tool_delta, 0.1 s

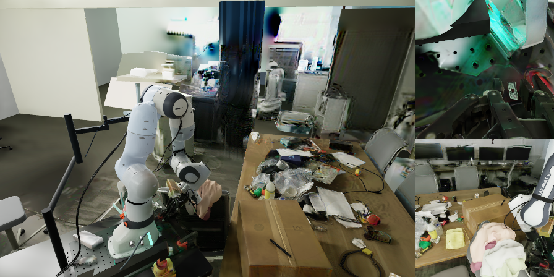R -220 915 1029, -64 73 -25, -35 1 94, 26. Camera 1215, 0 41 91, 100 0 0

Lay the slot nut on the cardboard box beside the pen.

R495504511499500499499
